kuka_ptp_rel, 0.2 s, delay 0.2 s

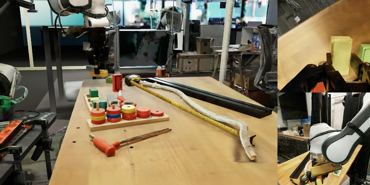R joints -2 -3 38 -141 1 141 56, 393 283 65, 4 0 -100, 36 93 2, 31. Camera 600 -754 265, -4 96 -27, 100 5 0

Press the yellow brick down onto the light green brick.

PTP_REL {A1 0.08, A2 1.84, A3 -0.13, A4 1.39, A5 -1.72, A6 0.73, A7 0.90}
GRIP(0.4)
